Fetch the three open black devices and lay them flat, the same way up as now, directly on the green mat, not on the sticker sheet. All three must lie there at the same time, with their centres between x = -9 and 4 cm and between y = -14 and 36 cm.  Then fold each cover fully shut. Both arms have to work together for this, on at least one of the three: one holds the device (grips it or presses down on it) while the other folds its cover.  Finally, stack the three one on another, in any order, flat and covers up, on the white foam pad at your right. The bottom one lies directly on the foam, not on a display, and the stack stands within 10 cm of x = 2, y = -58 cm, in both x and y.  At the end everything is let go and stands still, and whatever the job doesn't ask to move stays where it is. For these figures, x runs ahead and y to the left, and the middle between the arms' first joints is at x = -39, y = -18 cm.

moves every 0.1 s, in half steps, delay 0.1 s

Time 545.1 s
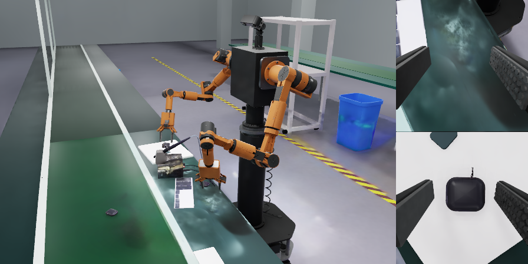C520 R446717789493592461402500518065e513660860 L514699602507584554599500487065e572658587

R504414414502504501500
R506420398504506501500
R509418390502504501500
R508418388502504501500
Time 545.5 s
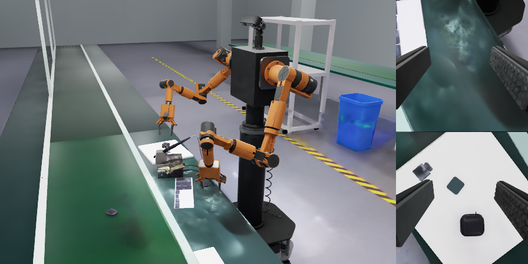C520 R447701772491592462402500522065e502661849 L514699602507584554599500487065e572658587

R508420388502504501500
R509422390502504501500
R515426386502504501500
R518428383504506501500
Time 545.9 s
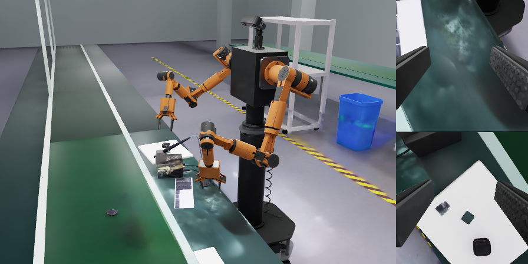C520 R449685748490593464404500527065e487660825 L514699602507584554599500487065e572658587

R525438381504506500500
R528444378503506499500
R536454375502506501500
R544466376504506501500e510472363
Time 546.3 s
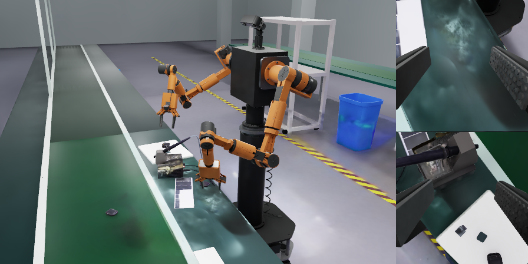C520 R455672722488594467405500532065e479653797 L514699602507584554599500487065e572658587

R554484379504508500500e531480371
R561496376503508497500
R568520387503508499500
R575540396503508499500
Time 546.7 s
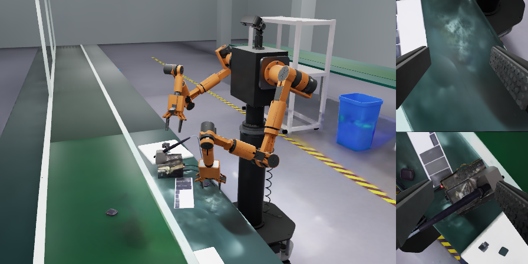C520 R468671693487595471408500540065e486650770 L514699602507584554599500487065e572658587

R579566414505506498500
R578580429504506500500
R579592442
R577600454501504498500
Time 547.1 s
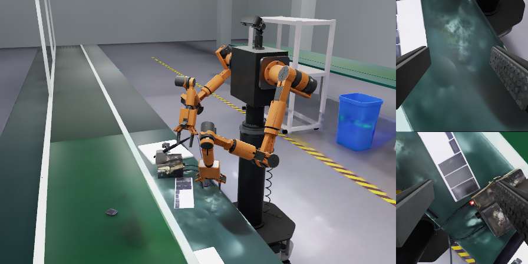C520 R482685679487596474410499544065e497653761 L514699602507584554599500487065e572658587

R575606464
R572608471503504499500
R569604476e545526506
R563596479503502499500e535518504
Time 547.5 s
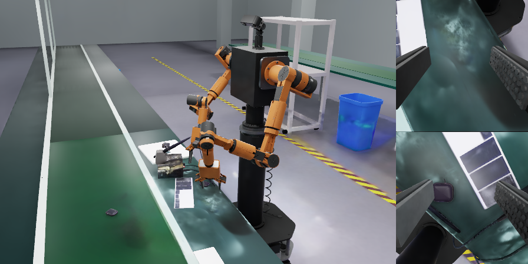C520 R500711670487596476412500547065e512662761 L514699602507584554599500487065e572658587

R542566484
R528540489
R512518496
R504504500
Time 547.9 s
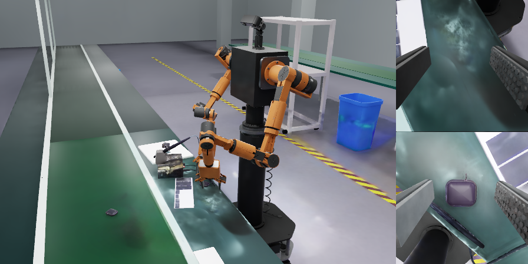C520 R506721668487596477412500547065e516664761 L514699602507584554599500487065e572658587

hold
hold
R504502508500502500500
R508504514500504500500
R509504516
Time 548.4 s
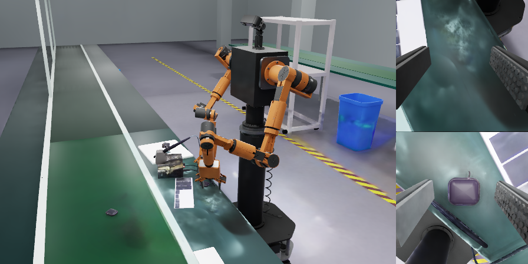C520 R507722669487596477413500549065e517665762 L514699602507584554599500487065e572658587

R509504516500504500500
R505504510e489502507
Re486498503
hold
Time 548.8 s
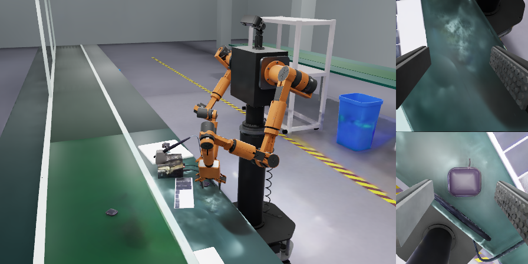C520 R508722671486596477414500550065e517666764 L514699602507584554599500487065e572658587

hold
hold
R497512497
R496524494
R495534492
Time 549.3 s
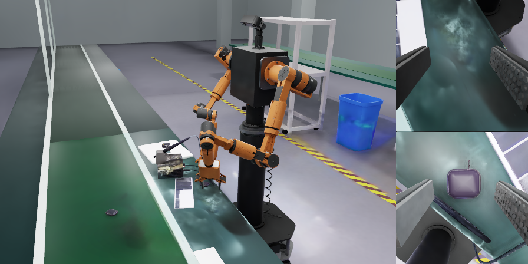C520 R508724671486596477414500550065e517666764 L514699602507584554599500487065e572658587

R493544491500502500500
R496534494
R498520495
R499510497500500500493
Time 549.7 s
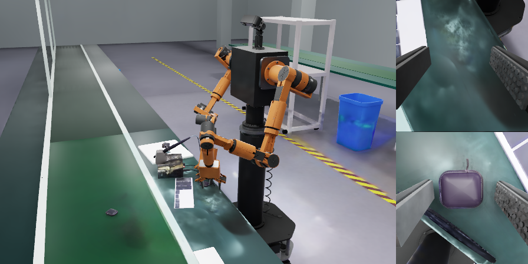C520 R506731670486596477414500551065e518666764 L514699602507584554599500487065e572658587

R500504500500500500493
R500500500500500500476
R500500500500500500481
R500502500500500500487
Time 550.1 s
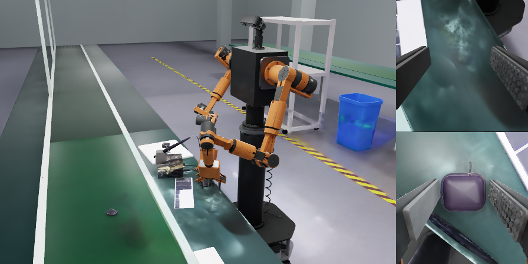C520 R507731669486596477414500551051e518666764 L514699602507584554599500487065e572658587

R506504502501500498491
R501498503501500498491
R499500502500500500491
hold
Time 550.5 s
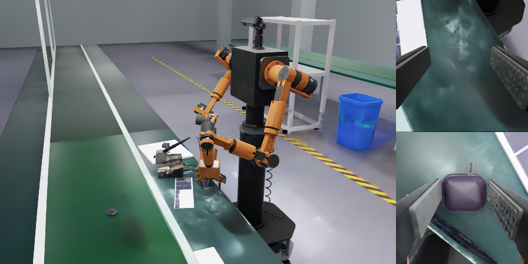C520 R507731669486596476414500551049e518666764 L514699602507584554599500487065e572658587

hold
R502484505
R504468508
R488432515
R475400521500498500490
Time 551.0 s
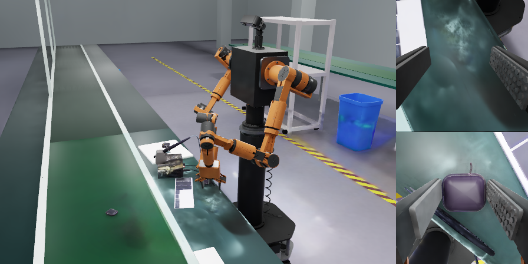C520 R507726671486596477414500550049e516666764 L514699602507584554599500487065e572658587

R450388520500494500490
R431390519500494500490
R425386519500494500490
R427388520499494502490e417442488
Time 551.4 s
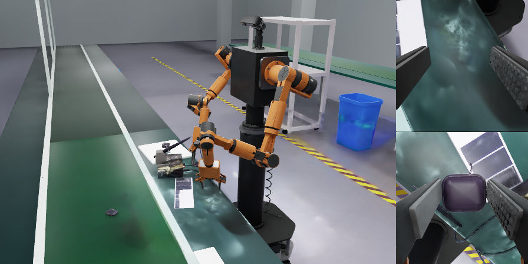C520 R496703675488597477412500547049e505659762 L514699602507584554599500487065e572658587

R424392527499494502490e418442497
R420394536500492500490
R420408555500492500490
R418420572499492502490
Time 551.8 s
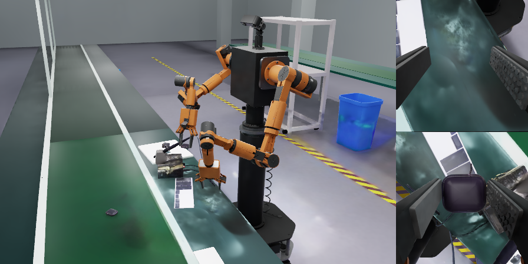C520 R480680683489597477409500542049e489648763 L514699602507584554599500487065e572658587

R419444592500492500490
R425464604500490500490e463502565
R433488616500492500490e478522577
R442508621500494500490
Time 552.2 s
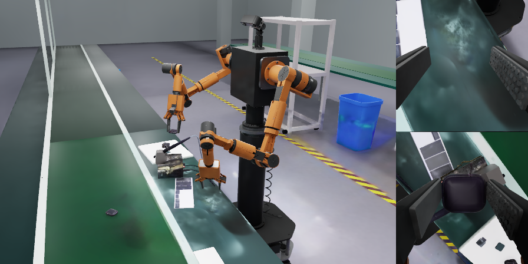C520 R463669703490596476406499534049e478645775 L514699602507584554599500487065e572658587

R449528626500492500490
R455540622500492500490
R462556620503492499490e518542611
R464566619503494499490e530542614
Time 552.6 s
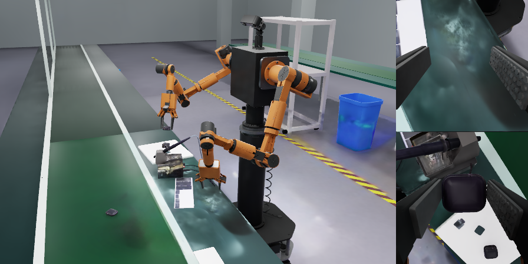C520 R453676729492597475404499528049e477652798 L514699602507584554599500487065e572658587

R473576614500494500490
R477582609500494500490
R480586606501494498490
R482590604500494500490
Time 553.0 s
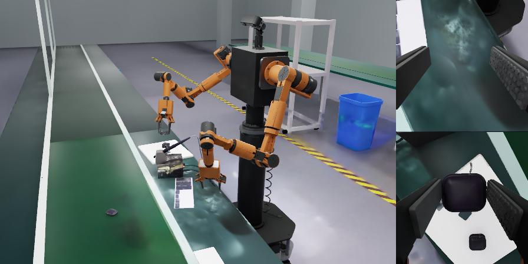C520 R447692752493597475402499521049e485659823 L514699602507584554599500487065e572658587

R485586597500494500490
R487580591501496498490
R493556566501498498490
R498534540
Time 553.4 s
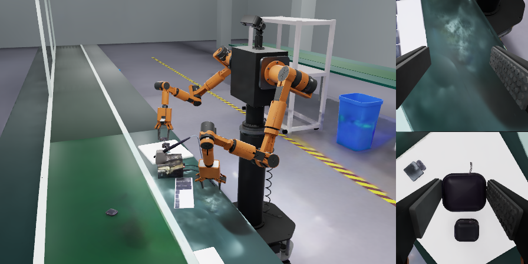C520 R444709772495597475401499517049e496662842 L514699602507584554599500487065e572658587

R498514516
R499504504
hold
hold
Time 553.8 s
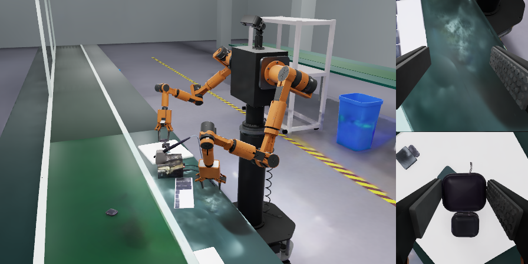C520 R444712776496597475401500517049e499661847 L514699602507584554599500487065e572658587

hold
R501504513
R505510526
R508520552
R511526574
R510530564
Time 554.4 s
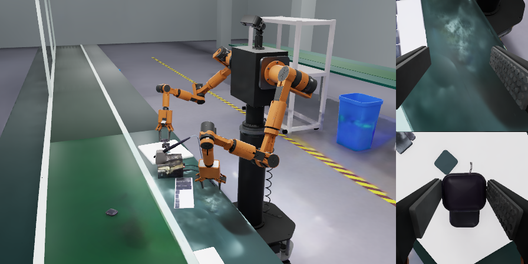C520 R445715786495597475401500516049e503661852 L514699602507584554599500487065e572658587

R507534543
R505528521
R504520508
R502510501500500500519
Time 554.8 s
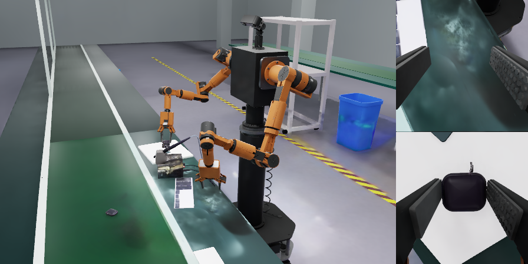C520 R446721792495597475401500517049e508660858 L514699602507584554599500487065e572658587

R502502501500500500519
R500500500500500500515
hold
hold
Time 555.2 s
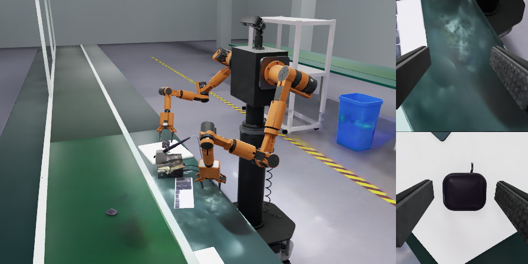C520 R446721792495597475401500517065e508660858 L514699602507584554599500487065e572658587

hold
R500482500
R500464500
R500434506
R501408513
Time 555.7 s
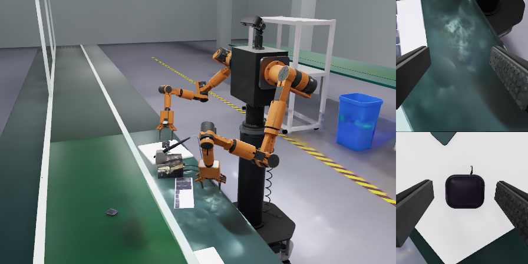C520 R446716792496597475401500517065e507659858 L514699602507584554599500486065e572658587

R500426513
R499452508
R500478504
R499496502
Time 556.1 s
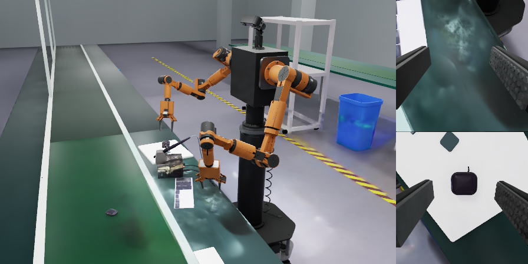C520 R446702794495597475401500517065e502656860 L514699602507584554599500486065e572658587

hold
hold
hold
hold
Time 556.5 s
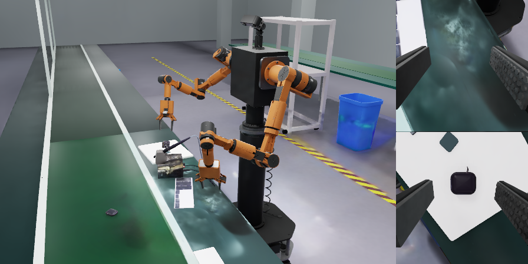C520 R446702794495597475401500517065e502655860 L514699602507584554599500486065e572658587

hold
hold
hold
hold
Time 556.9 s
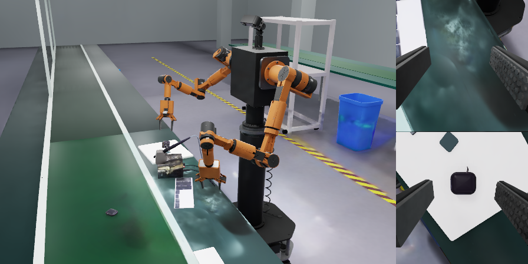C520 R446702794495597475401500517065e502655860 L514699602507584554599500486065e572658587

hold
hold
hold
hold
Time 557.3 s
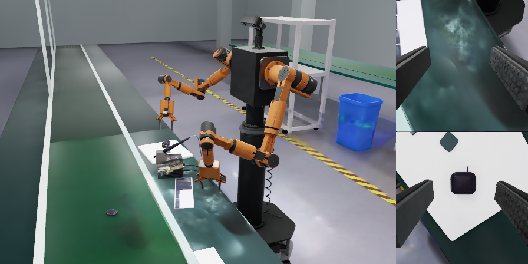C520 R446702794495597475401500517065e502655860 L514699602507584554599500486065e572658587

done
